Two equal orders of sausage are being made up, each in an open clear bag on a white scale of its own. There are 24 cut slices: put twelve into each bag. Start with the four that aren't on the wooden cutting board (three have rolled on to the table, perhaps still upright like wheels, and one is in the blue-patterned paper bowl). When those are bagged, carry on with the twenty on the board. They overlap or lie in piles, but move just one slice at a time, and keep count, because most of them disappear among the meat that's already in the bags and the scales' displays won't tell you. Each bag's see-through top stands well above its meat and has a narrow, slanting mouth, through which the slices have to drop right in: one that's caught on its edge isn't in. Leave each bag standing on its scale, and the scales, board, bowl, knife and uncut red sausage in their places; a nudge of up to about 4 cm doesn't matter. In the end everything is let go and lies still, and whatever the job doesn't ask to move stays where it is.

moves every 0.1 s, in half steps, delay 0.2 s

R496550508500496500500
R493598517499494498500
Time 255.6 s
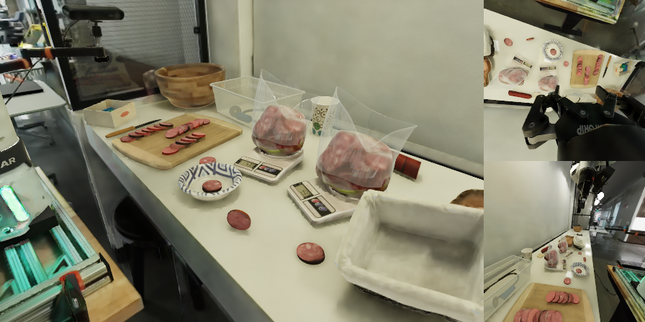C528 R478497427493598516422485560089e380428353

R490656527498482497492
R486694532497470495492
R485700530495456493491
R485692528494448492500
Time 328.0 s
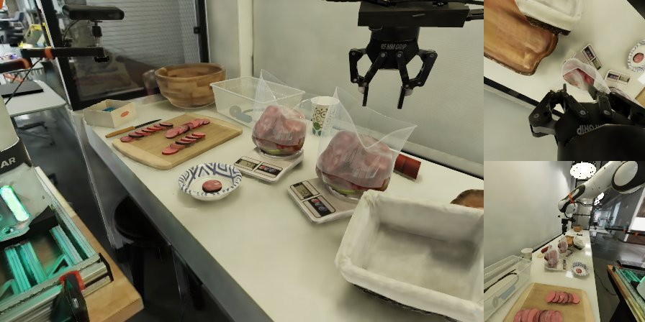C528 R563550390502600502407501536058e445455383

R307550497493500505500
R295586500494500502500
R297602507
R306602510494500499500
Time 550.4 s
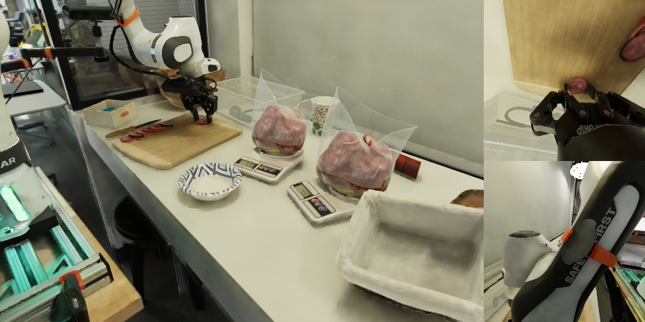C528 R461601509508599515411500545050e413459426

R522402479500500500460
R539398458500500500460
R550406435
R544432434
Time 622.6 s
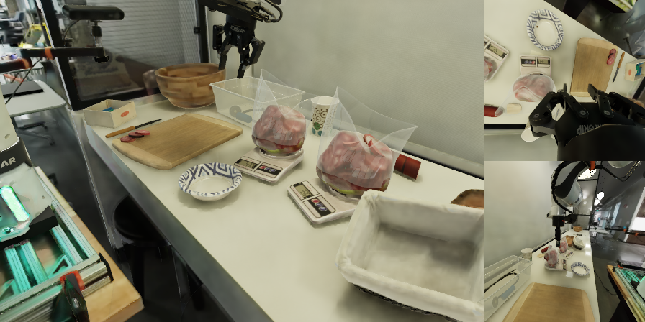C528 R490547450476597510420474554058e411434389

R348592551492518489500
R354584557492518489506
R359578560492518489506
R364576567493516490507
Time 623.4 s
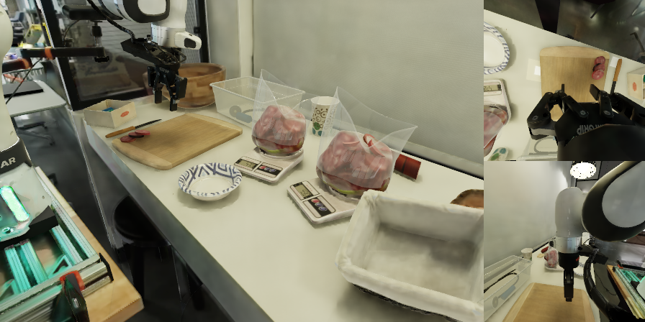C528 R438575467482598501423485562066e400432393

R392588586500512497500
R423570574502512499500
R450554565503512500500
R491528546504512499500
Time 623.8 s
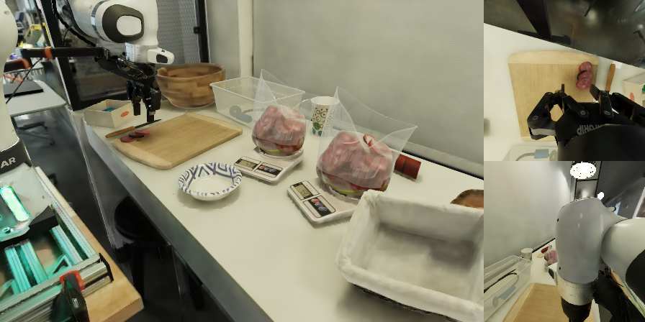C528 R417587476485599499423489563066e397436403

R518508529504512499500
R525500522504512499500
R522500521504510499500
R517500520503510500500
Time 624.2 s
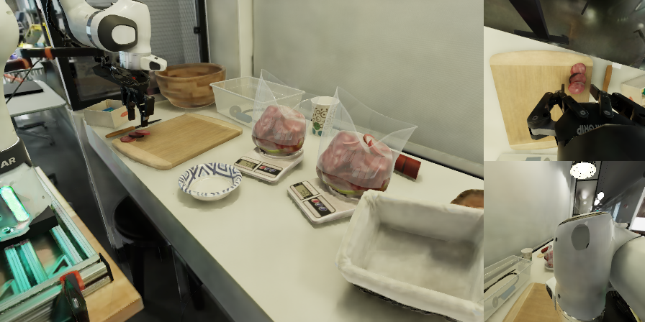C528 R413591479485599499424489564066e396438408

R512500521503508500500
R512500521503508500500
R511500519503508500500
R510502517503508500500
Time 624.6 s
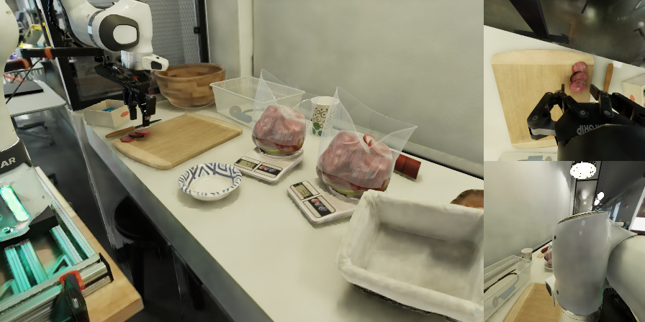C528 R414591479485599499424489564066e396438408

R506504513503506500500
R503508508
R499508506
R497506502
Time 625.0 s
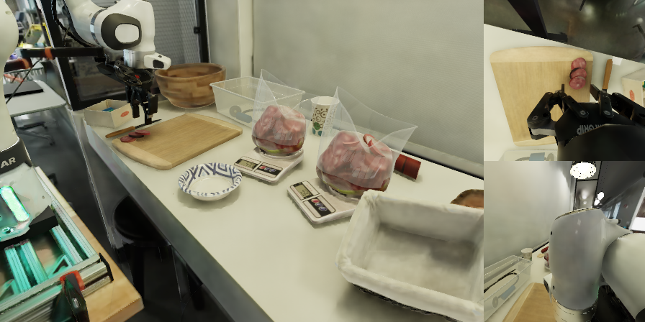C528 R416590481485599501426488566066e397438408

R497504502
hold
hold
hold
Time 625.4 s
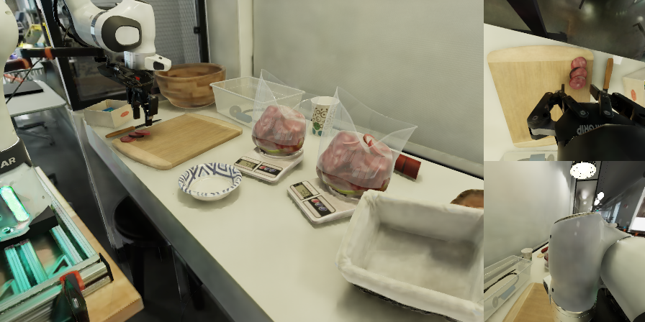C528 R416591482485599501427488567066e397439409

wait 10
R495512503496500501500
R490528507490500500500
R486542512484500499500
R485554513477500499500
R488554511474498498500
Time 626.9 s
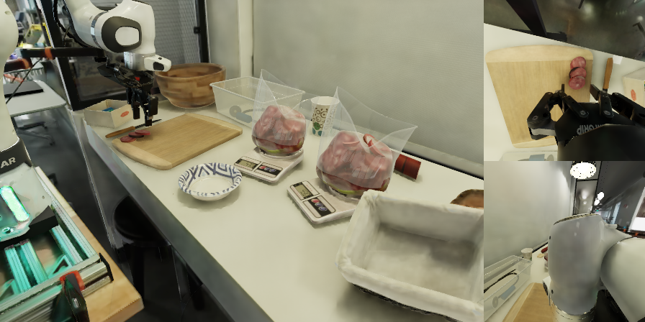C528 R415592482485599501427488567066e397440410

R496550508474498498500
R505538504479498498500
R510528500483498497500
R513518498488498496500
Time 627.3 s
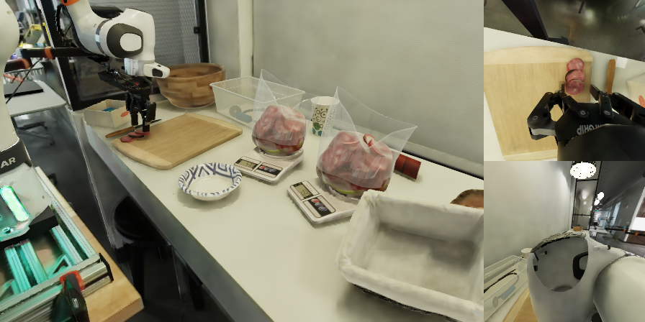C528 R412598484484599493427493568066e397444417

R511510495489498495500
R508506494490498497500
R507504493492498496500
R507506493492498496500
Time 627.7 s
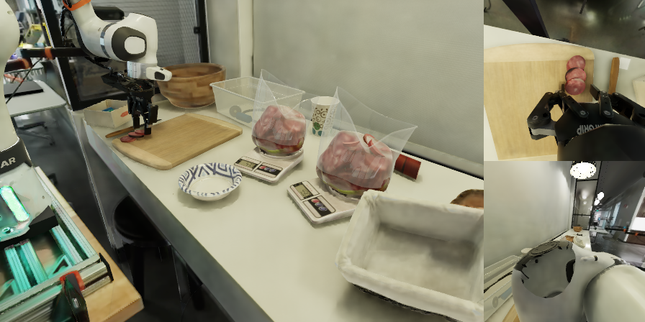C528 R413600485484598490427495568066e397447419

R505506494493500497500
R502506496
R502504499
hold
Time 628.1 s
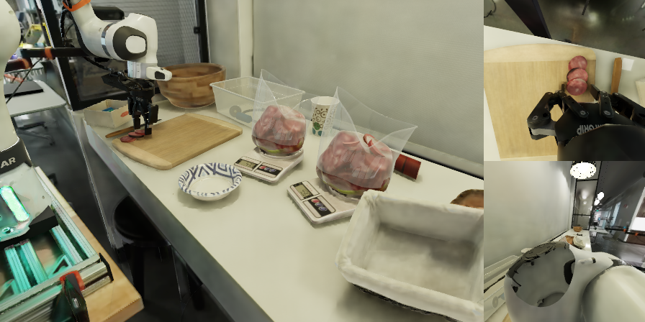C528 R413600484486598488426498568066e396447420

hold
hold
hold
hold
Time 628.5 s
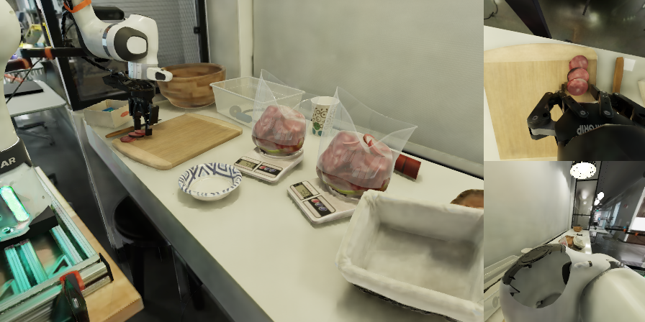C528 R413601484486598486426499568066e396448421

R499498498500500500460
R499498498500500500460
R502482496504500499460
R505464494508500501460
R529438475517500500460
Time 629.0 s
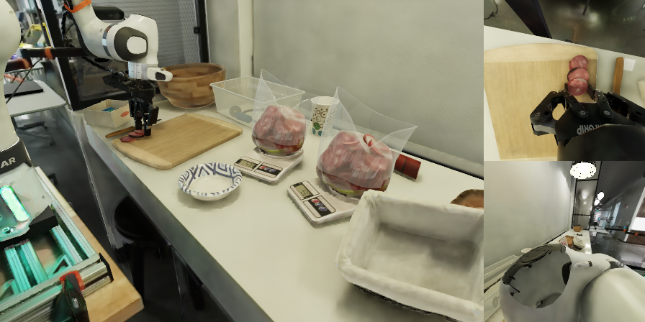C528 R413601484486598486426499568050e396447420

R551414454526500502460
R570404433524498503460
R577402419518498505490
R558420430514498502490
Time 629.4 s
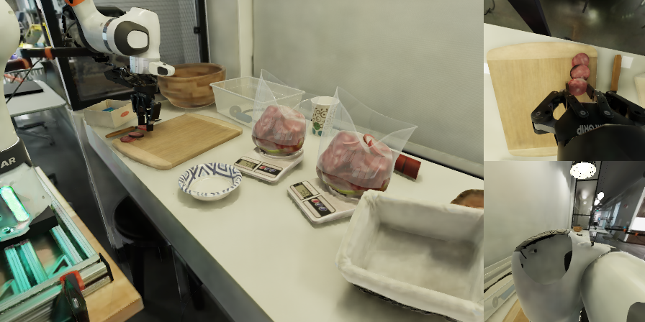C528 R416597484486599490427497568048e397445417

R536440443510496503490
R510462461507496503490
R496480473504494502490
R493490480503494500490
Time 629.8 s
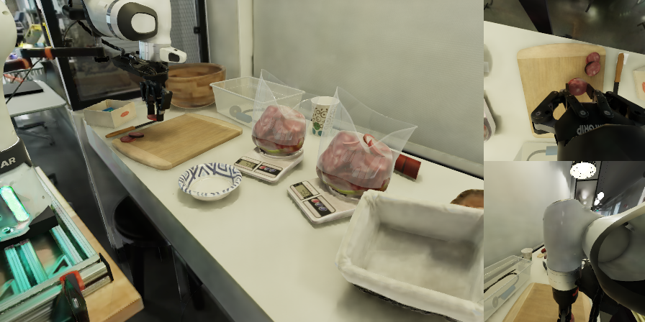C528 R429585476486599496428492569048e399437405

R494494485503494500490
R495494486503494500490
R495492486503494500490
R495492489
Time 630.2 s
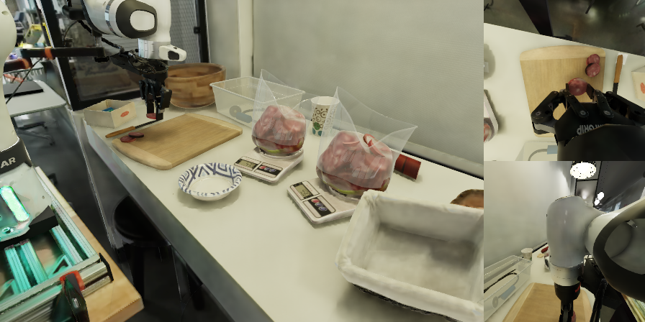C528 R429584474485599497428492569048e399436402

R497492492
R499494496
hold
hold
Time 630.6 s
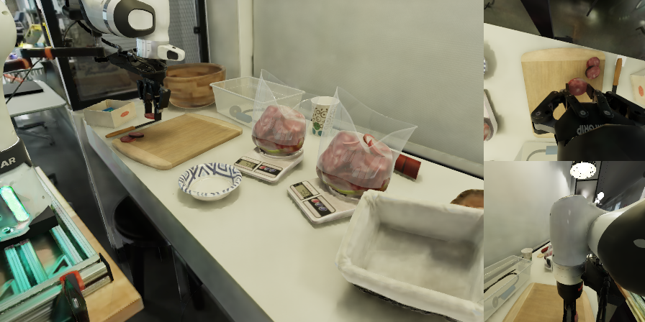C528 R428583473485599497426491567048e399435401

R502504503
R502504506
R502504506
R502504503
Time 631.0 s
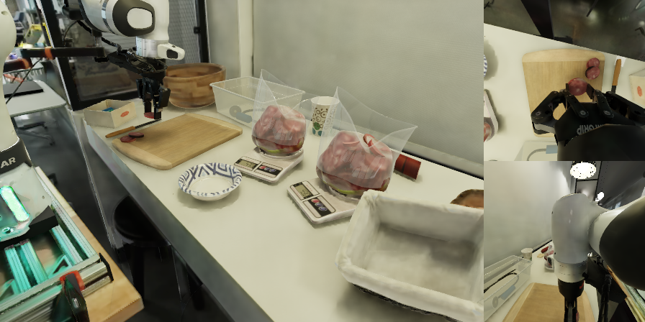C528 R428582472485599497426490567048e399434400

R502506503
R502506503
R501506502
R501506502
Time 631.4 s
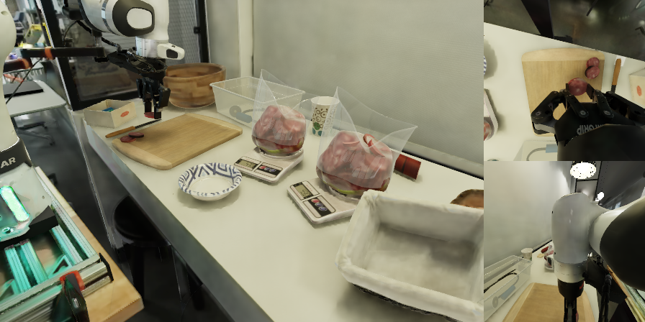C528 R428582472485599498426490567048e399434400

R501504502
R501504502
hold
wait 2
R501498504
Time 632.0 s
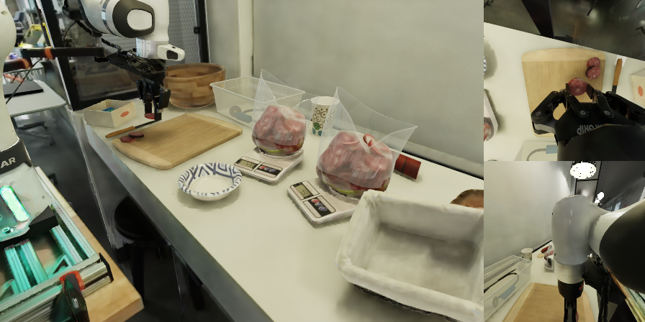C528 R428583472485599498426491567048e399435400

R501498504
R527482459
R554466413
R586446361504498502490
R602426322508494504490
R602414318512492506490
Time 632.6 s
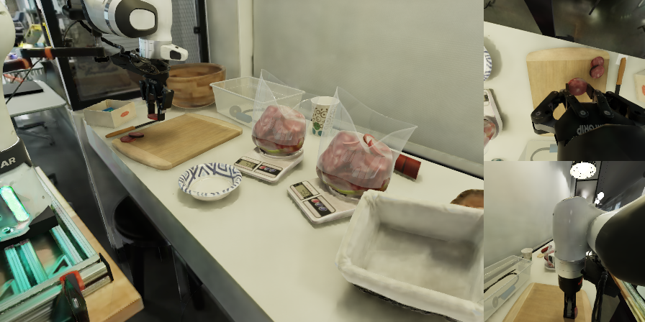C528 R431583470486599497427491567048e400434399

R595408330514490510490
R592408359517488510490
R596412383517486510490
R607416409517486510490
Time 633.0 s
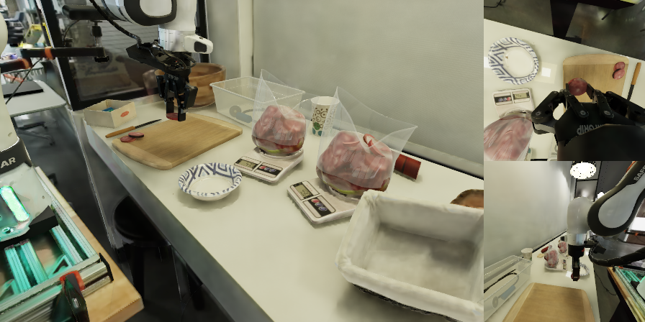C528 R451575447486599501426489566048e401430383

R621420429514486510490
R638422456514486510490
R650424480514486510490
R658432509512488511490
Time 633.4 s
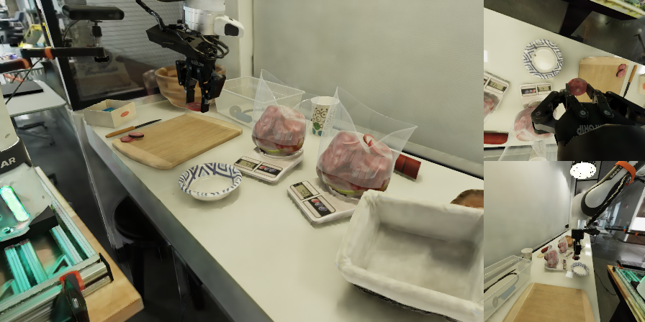C528 R472561429483598509423481560048e401428372

R666440527510488510490
R668452548504490509490
R670460561500492507490
R663476568497494507490
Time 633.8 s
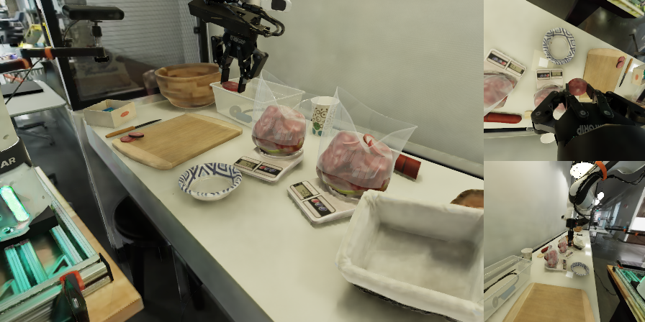C528 R492550427481597515421476556048e406430376

R657490573497494507490
R631520571499494506490
R609546568500494507490
R570574554500494507490
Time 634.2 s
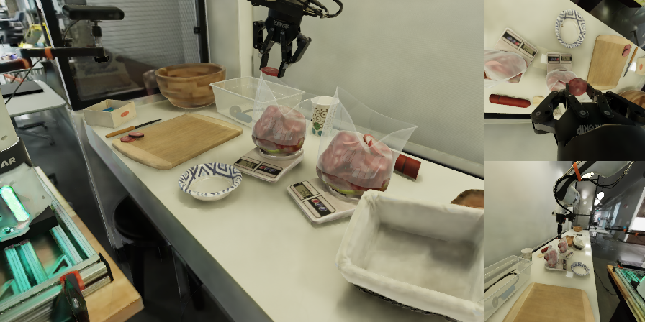C528 R518544435480597515421475555048e422439392

R536588541500494507490
R499596530501496504490
R474598526
R471570525
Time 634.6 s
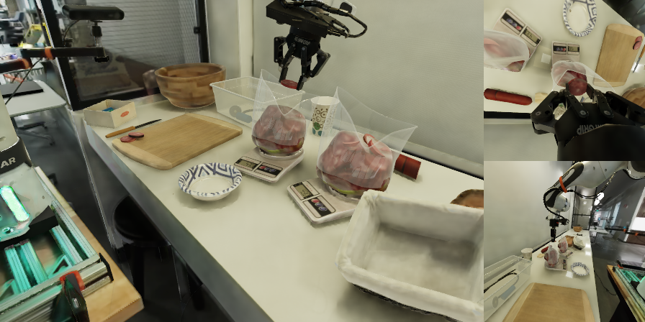C528 R527553441478597514420474555048e432450400

R472544522506498501490
R480510517507498500490
R491486511506498498490
R494482509506498498514
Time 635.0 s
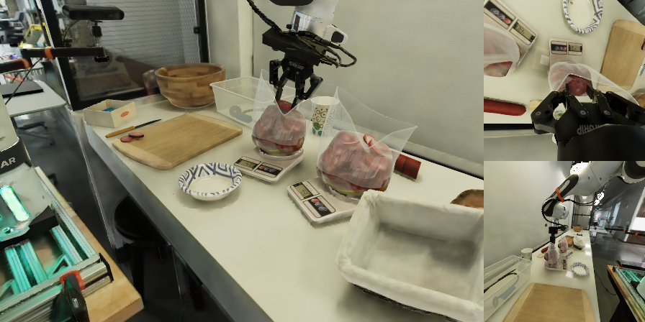C528 R524568443476596512420474555048e435454404

R494482509506500498512
R493482507506500498512
R493482507506500498505
R491484509
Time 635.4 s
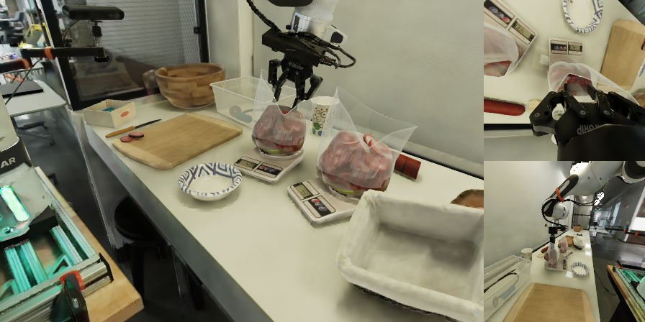C528 R524568443476596512420474554055e435454404

R491484509
R492486506
R490492502
R491496501
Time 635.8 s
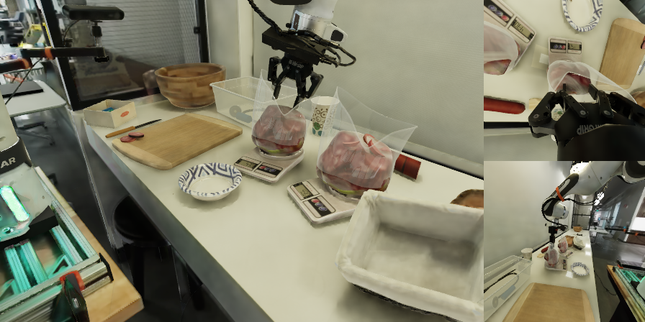C528 R525566444477596514420473554060e434454404

R494500499
hold
hold
hold
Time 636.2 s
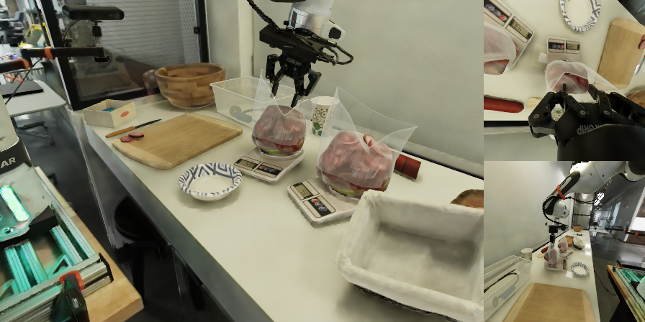C528 R523565444477596515420473554060e433452403

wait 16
R513450491
R525400480
R507364478
R479344478
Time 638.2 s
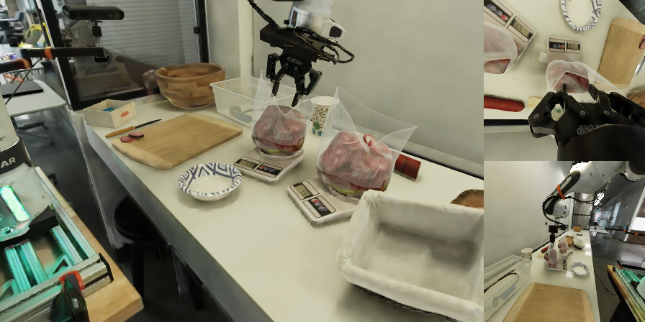C528 R525563444478596516420473554060e432452403

R408384491
R345430506495502506500
R292486517492504506500
R263524521490506502500
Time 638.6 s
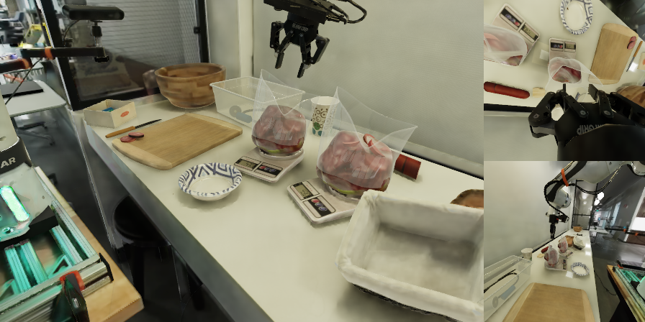C528 R524545444479596517419473552060e428446398

R271560519488508501500
R285580515489508498500
R297590514489510498500
R304592514488510496500
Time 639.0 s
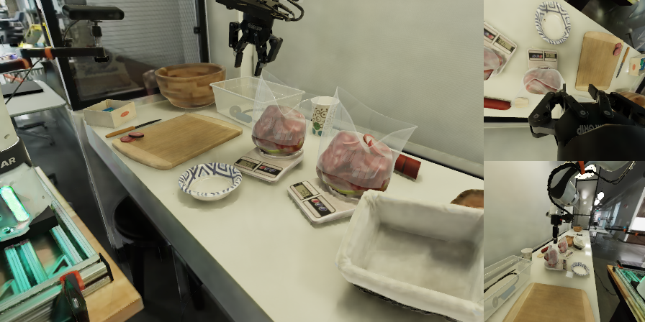C528 R497548451478597513420474554060e414436392

R307586518487512495500
R312580525485512493500
R318574530485512493505
R322570532485510493505
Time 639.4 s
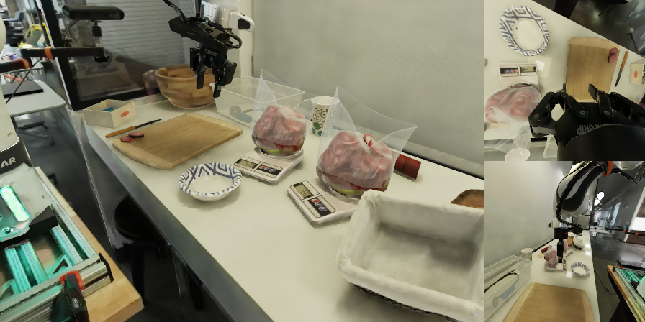C528 R470563456479597508422478559060e406432389

R328570538487510495505
R335572540487510495500
R341576546488508494500
R345582551489508495500
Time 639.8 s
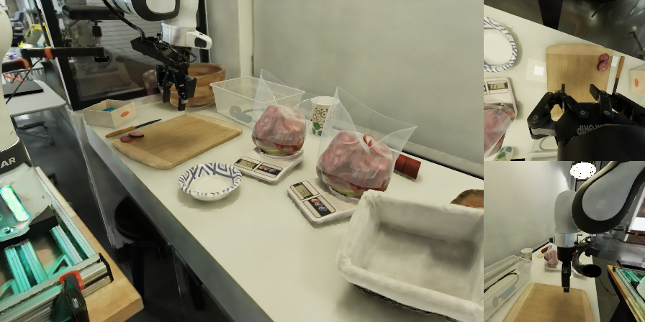C528 R444574465481598503424483563066e401432393

R354582554493508497500
R364580554496508498500
R400564542497506500500
R429546531
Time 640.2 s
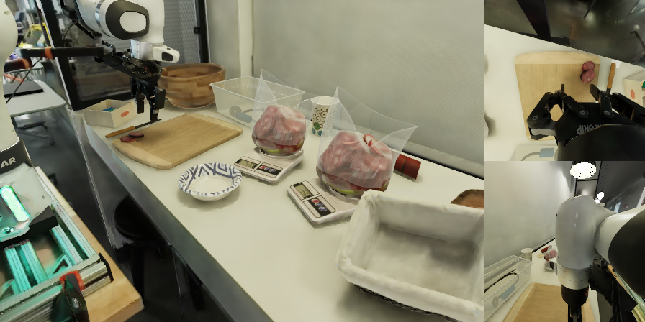C528 R420585474483598500425487565066e397435401

R475520513
R506500501
R514492495
R511492495
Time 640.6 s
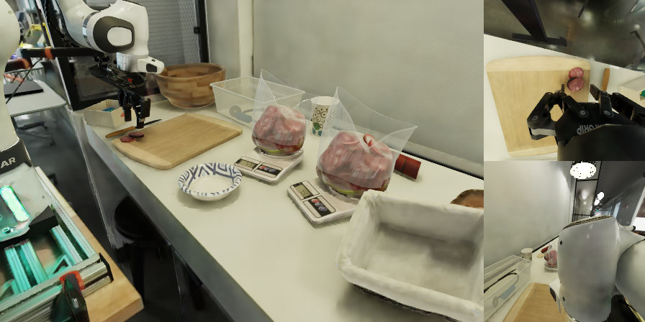C528 R410592478483599499425488565066e395438408

R503494493
R497494492
R497494492
R497494492
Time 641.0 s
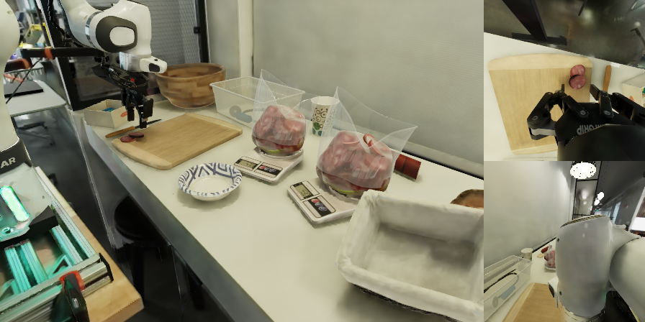C528 R412591478483599499426488567066e396438408

R497494492
R497494492
R495494493
R494494492
R494494492
R495496493
R495498493
R497500495
R498500497
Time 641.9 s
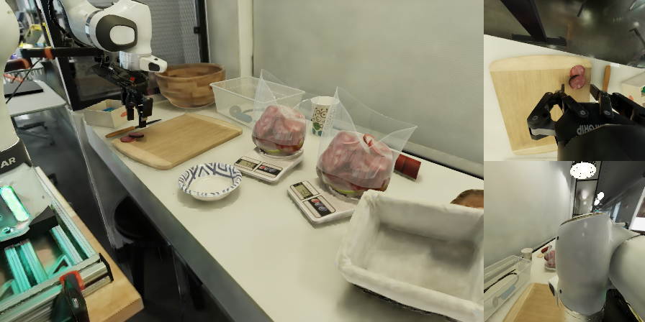C528 R412591478483598499427488567066e396438408

hold
hold
hold
hold
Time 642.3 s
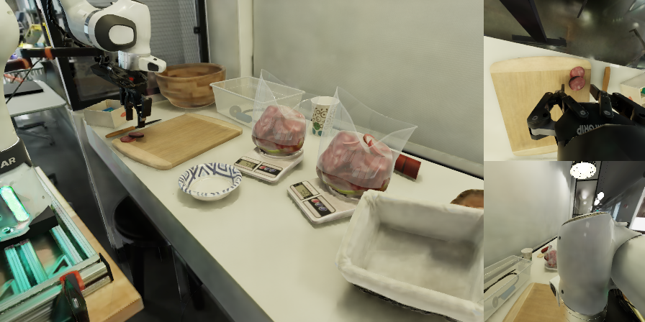C528 R411590477482598499427488567066e396438407

R497516507501500494500
R492532513502500489500
R489544520502500482500
R487556524503500473500
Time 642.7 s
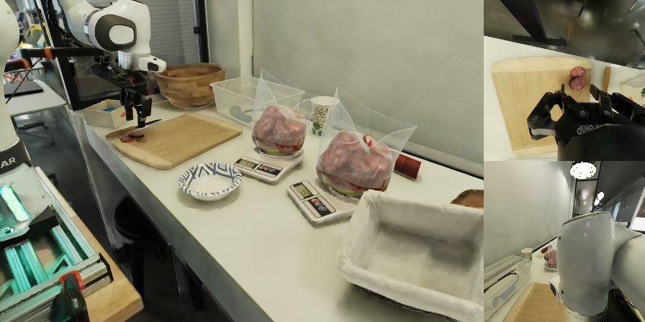C528 R411591477483599499427488567066e395438407

R491560521505502472500
R497558517505502472500
R506546513504500478500
R512534511503500483500
